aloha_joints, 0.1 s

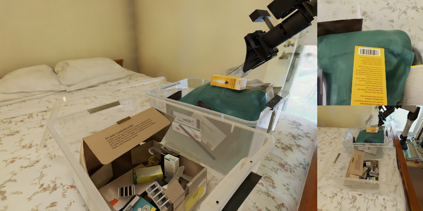R joints 24 85 103 -61 19 16, 344 107 311, 75 -1 -66, -1 -100 2, 67. Camera 106 770 445, 68 -61 -41, -67 -74 -1
[0.421, 1.490, 1.794, -1.069, 0.326, 0.280, 0.90]

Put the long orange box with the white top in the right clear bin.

[0.441, 1.492, 1.821, -1.089, 0.347, 0.299, 0.90]
